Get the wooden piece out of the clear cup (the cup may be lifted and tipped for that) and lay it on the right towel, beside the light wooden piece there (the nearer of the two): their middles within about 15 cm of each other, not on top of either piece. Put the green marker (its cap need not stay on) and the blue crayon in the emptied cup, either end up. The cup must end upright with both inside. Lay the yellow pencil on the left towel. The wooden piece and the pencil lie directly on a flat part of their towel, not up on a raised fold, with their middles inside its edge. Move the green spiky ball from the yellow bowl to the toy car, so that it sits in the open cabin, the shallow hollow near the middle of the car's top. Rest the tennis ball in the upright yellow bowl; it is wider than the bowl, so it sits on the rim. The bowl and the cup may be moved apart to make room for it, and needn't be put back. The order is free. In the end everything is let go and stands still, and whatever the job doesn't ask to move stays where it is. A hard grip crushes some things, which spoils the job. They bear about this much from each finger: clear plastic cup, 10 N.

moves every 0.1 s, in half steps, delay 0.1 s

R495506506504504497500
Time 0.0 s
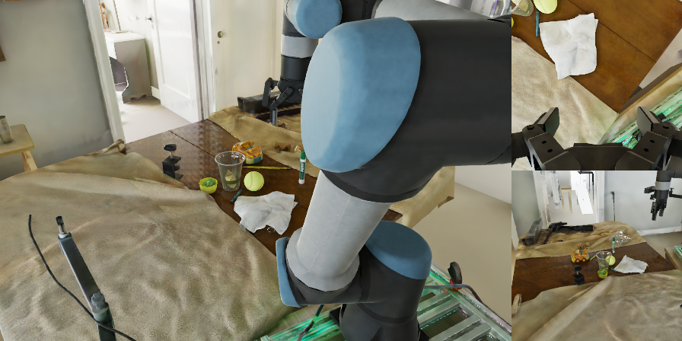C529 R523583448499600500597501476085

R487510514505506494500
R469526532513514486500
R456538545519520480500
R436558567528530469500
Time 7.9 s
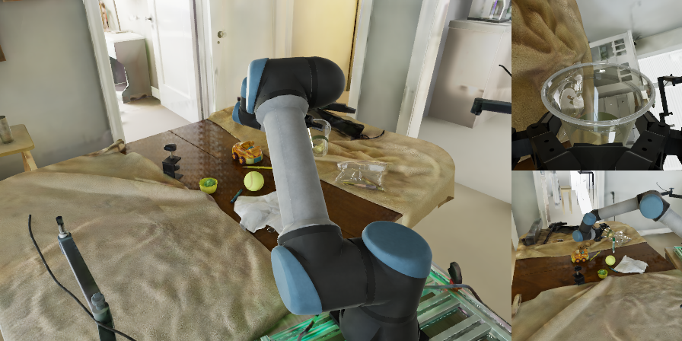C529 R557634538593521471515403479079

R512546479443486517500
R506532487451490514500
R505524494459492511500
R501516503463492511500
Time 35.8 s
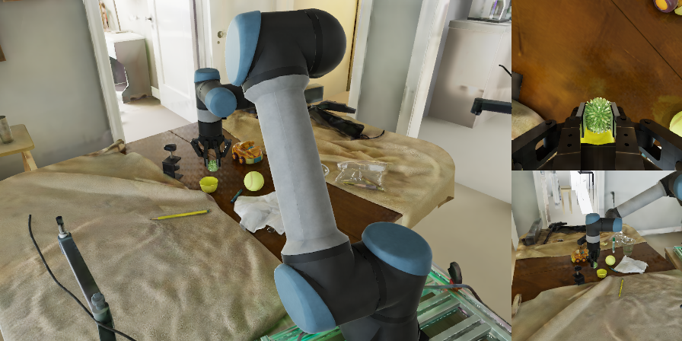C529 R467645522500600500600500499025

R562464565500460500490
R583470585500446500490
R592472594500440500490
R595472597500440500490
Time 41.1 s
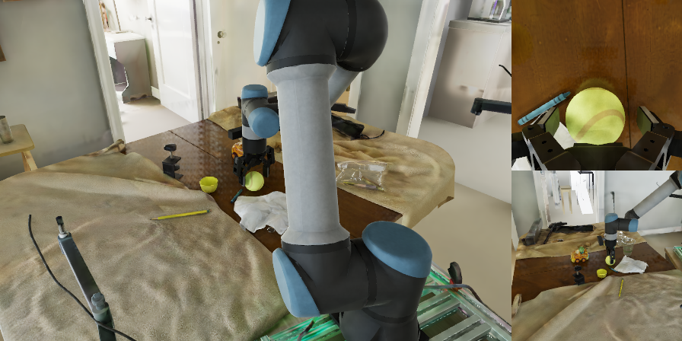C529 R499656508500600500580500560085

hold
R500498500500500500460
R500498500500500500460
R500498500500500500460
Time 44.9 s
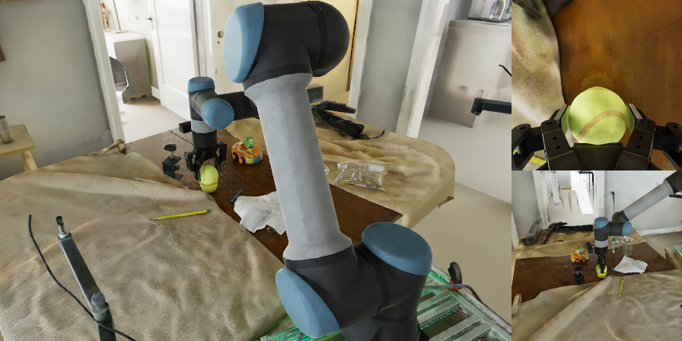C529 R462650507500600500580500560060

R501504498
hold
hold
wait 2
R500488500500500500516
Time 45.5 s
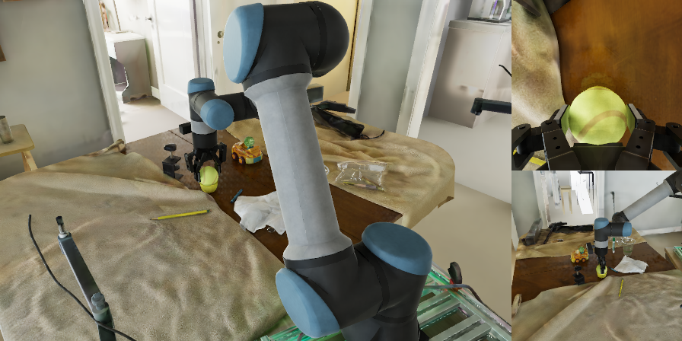C529 R462651507500600500580500560060

R500474500500500500516
R502454501501496503516
R504442502500492504510
R511456505500474513500
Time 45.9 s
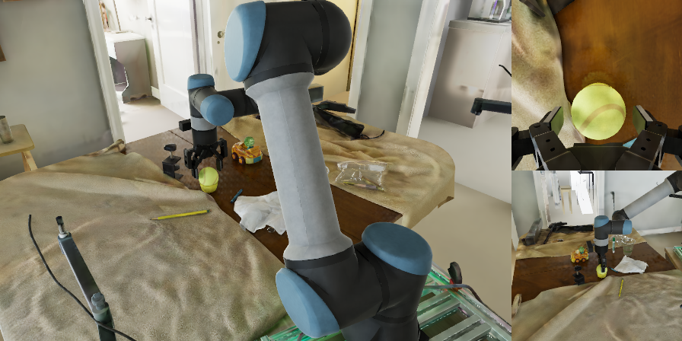C529 R463645506499600500579501562076

R519478507497458521500
R530496508496438531500
R534498508496428536500
R539500508497420539500
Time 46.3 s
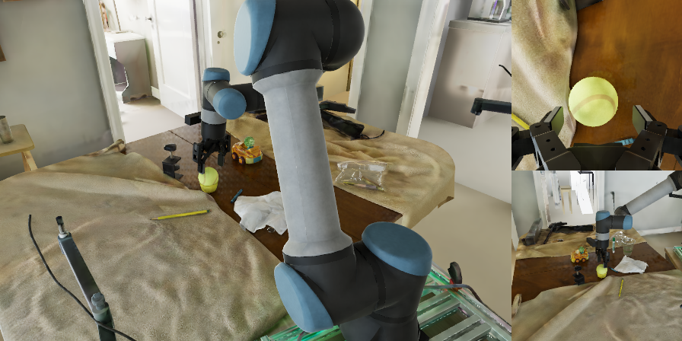C529 R467644507484599494552514584075

R540500508497418539500
R541500507496418540500
R541502507496420540500
R541502507496420540500
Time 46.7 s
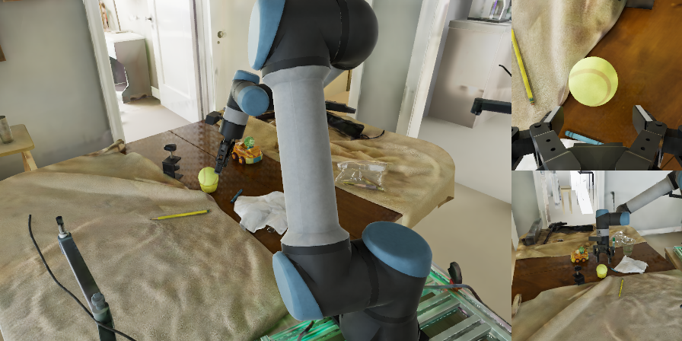C529 R473645508469593480506523597075

R541504507495418538500
R543504507495418538500
R542506509494418539500
R542504509496420540500
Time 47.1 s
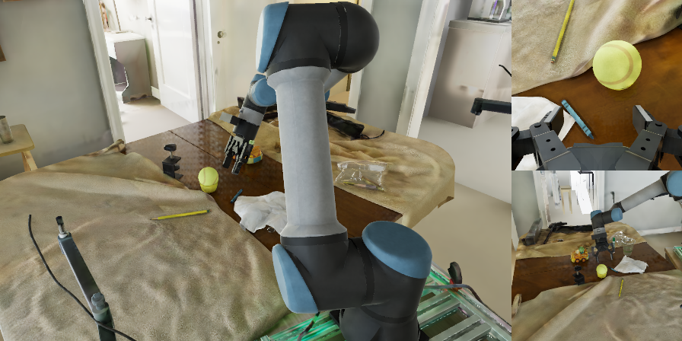C529 R481646508463582456445520581075

R542506509496420540500
R539504508497430534500
R534504508497438530500
R524502505498460519500
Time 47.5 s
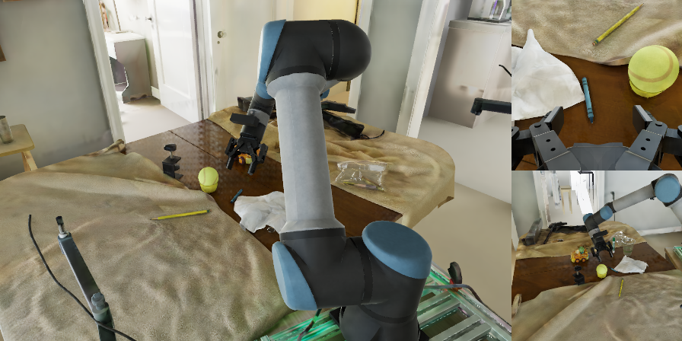C529 R488647509471573438412505547075

R518500504498472513500
R507500503499490506500
R505498504
hold
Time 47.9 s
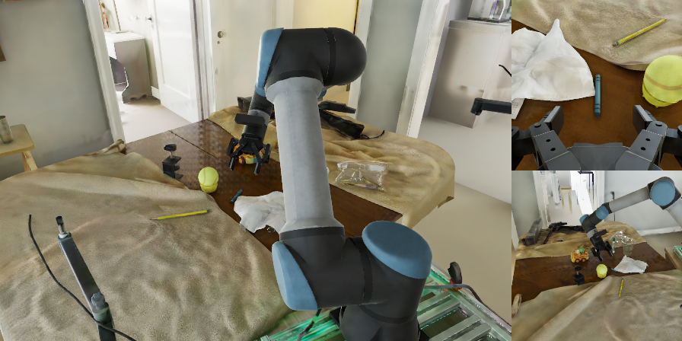C529 R490648509474570434407500536075

hold
hold
R500508496500500500460
R498516490500500500460
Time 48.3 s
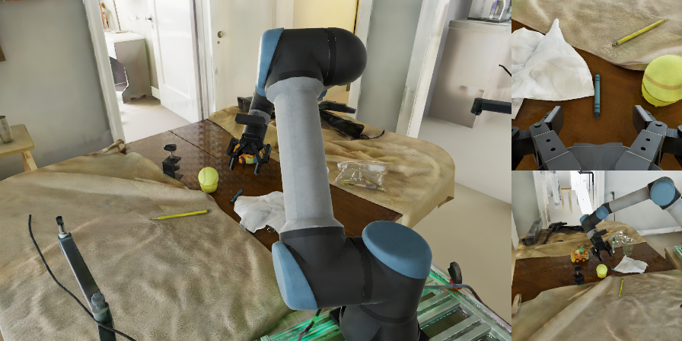C529 R490648509474570434407500537075

R493536477500502500460
R488548470500502500463
R490546475500500500479
R492534489500500500489
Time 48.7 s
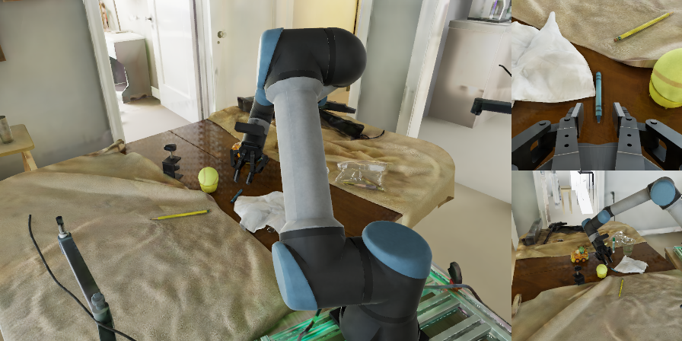C529 R489655505473570434407500537022

R497522496
R497516496
R497508496
R497504496
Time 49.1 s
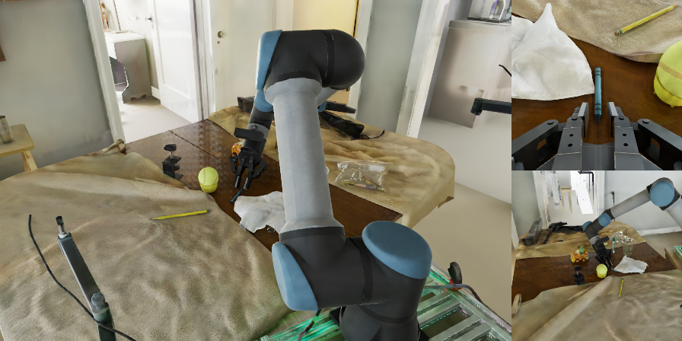C529 R489658505473570434407500538022

R497502496
hold
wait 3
R500500500500500500478
R500500500500500500478
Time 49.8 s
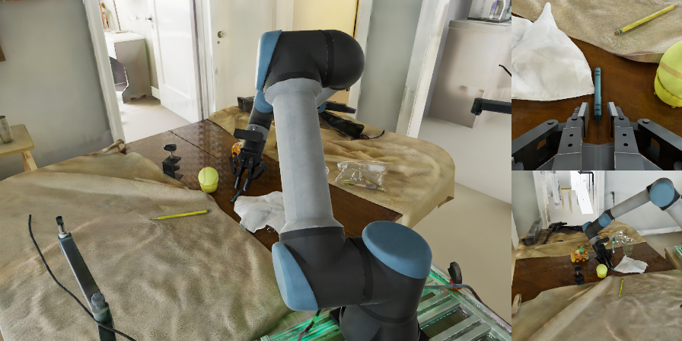C529 R488659505473570434407500537021

R500500500500500500479
R500500500500500500493
R500488500500500500493
R500476500500500500493
R499442502
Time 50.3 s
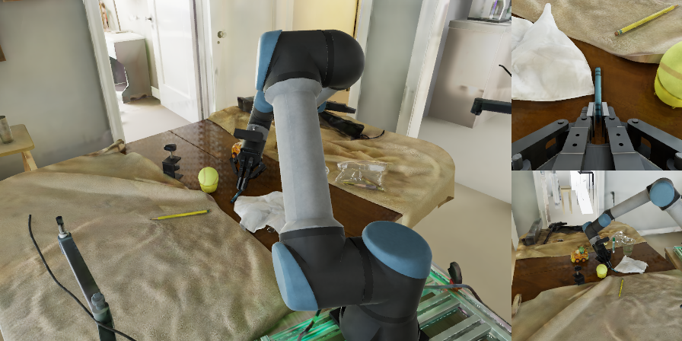C529 R488657504473570434407500537007

R501416503
R500378504
R503360504504502497493
R515362501505512489493
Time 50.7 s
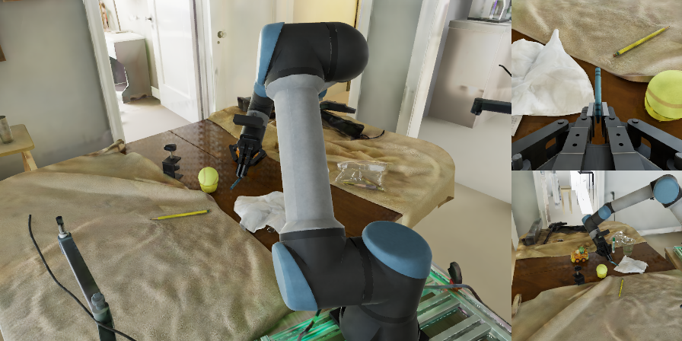C529 R488643504473570433407501538007

R529378496507522481493
R552414489512540466493
R569438487515552456493
R582460482516562448493
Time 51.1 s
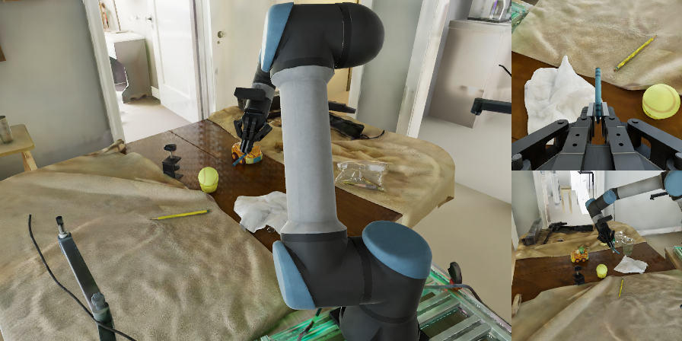C529 R494624503474577441416512553007

R584464483515564445493
R586468479516566443493
R587470480516566443493
R588470478515566445493
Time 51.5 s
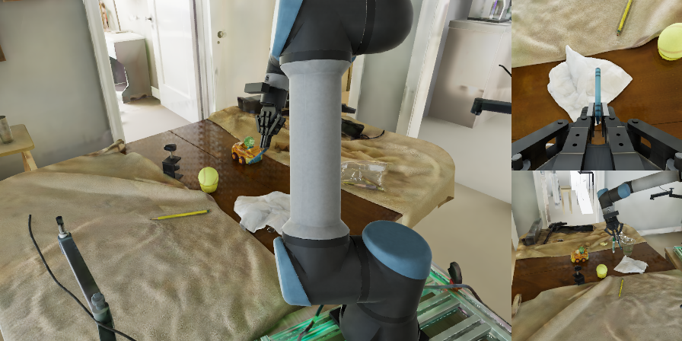C529 R511618499485591460457530585007

R587470480515566445493
R588468478515566445493
R588470478516566443493
R588470478516566443493
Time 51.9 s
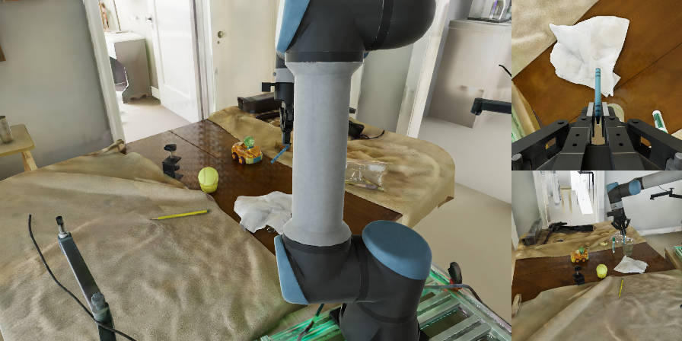C529 R524614495501596471499529596007

R588470478516566443493
R581470479515560450493
R574472480514556453493
R557486483510542465493
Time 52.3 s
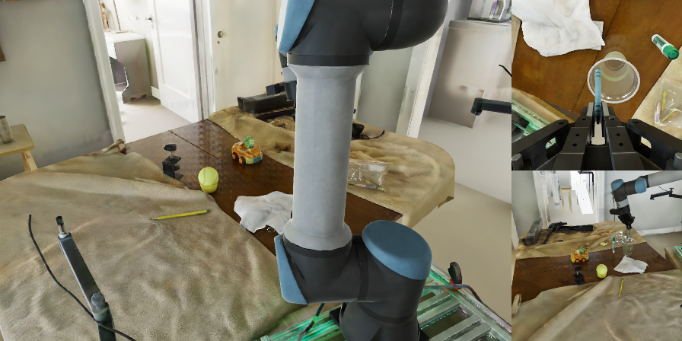C529 R539609491523594475545513589007

R546498487509534473493
R526514493505518485493
R514522498503510493493
R504516500
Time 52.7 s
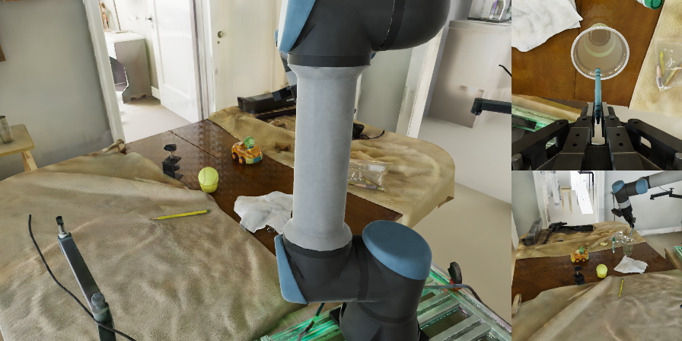C529 R546611489533591474562500579007

R504506500
hold
hold
hold
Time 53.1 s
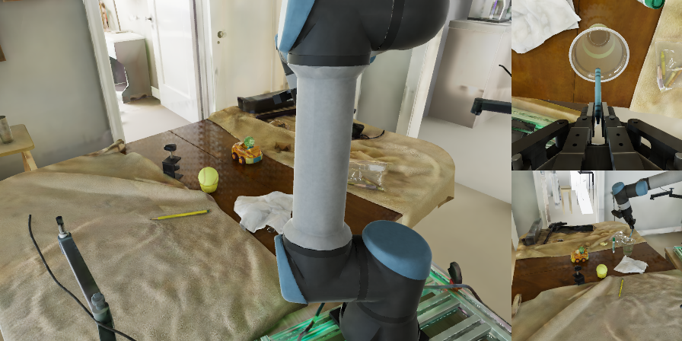C529 R546612489533591474562500578007

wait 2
R499510502
R496520505
R493550510
R491574514
R491596514
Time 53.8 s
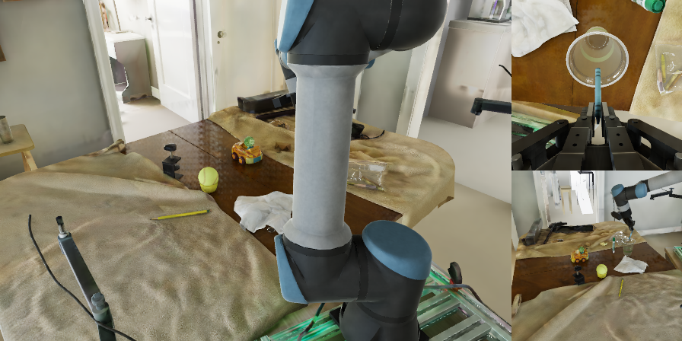C529 R546619491533591474562500578007

R492602512
R491592509
R492578507
R494556504
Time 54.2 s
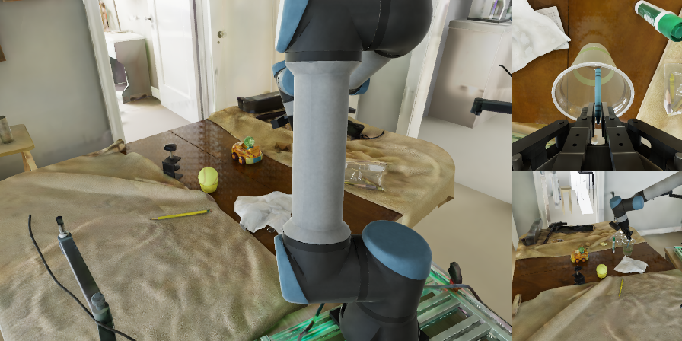C529 R545633493533591474562500578007

R495544502
R496524500
R496512500
R496504500
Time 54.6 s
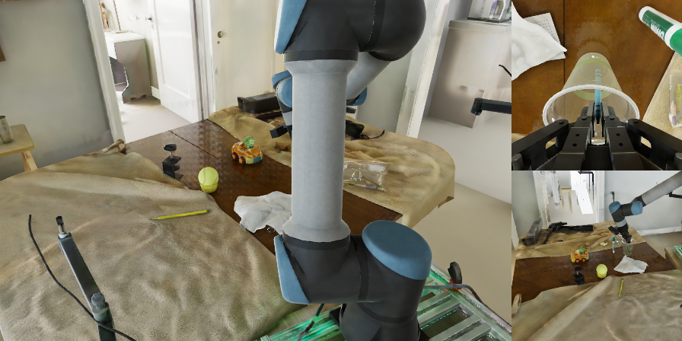C529 R545640493533591474562500578007

R496504500
hold
hold
hold
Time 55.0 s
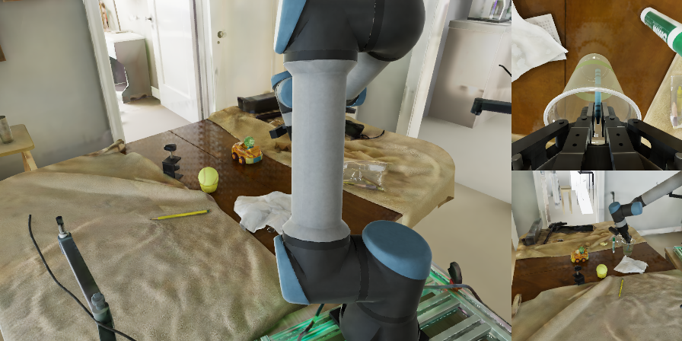C529 R545640493533591474562500578007

R500486500500500500514
R500474500500500500512
R499446502500500500512
R500426504
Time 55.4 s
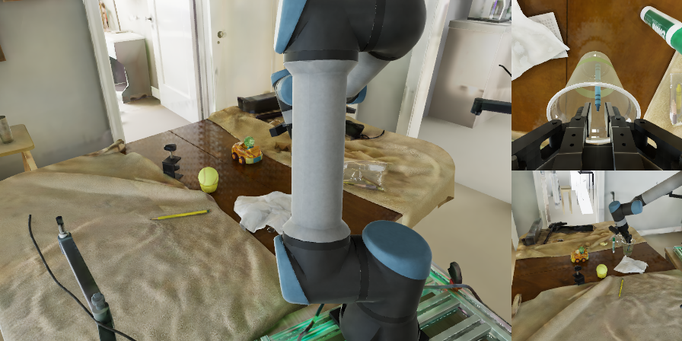C529 R545637493533591473562501578018

R497434521508502506500
R496456536514504513500
R494482564525508527500
R493490583532510535500
